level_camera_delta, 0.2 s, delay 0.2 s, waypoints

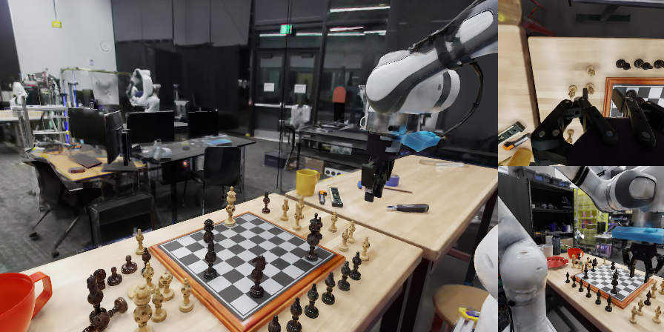R 333 236 658, 0 100 1, -73 1 -68, 42. Camera 420, 1 25 97, 100 -4 0

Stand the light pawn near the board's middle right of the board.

R500500501499500500499
